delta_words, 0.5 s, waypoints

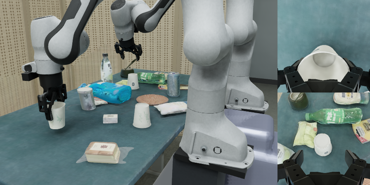R -43 241 1376, 14 82 56, 95 5 -31, 74. L -296 351 860, 1 100 4, 26 -4 97, 66. Camera 428, 0 30 95, 100 0 0

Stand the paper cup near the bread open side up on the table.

R left 3 down 51 away 37 tipaway 16 ccw 1 tipright 7 open 1 L left 2 down 12 near 9 tipnear 2 cw 1 tipleft 1 close 1
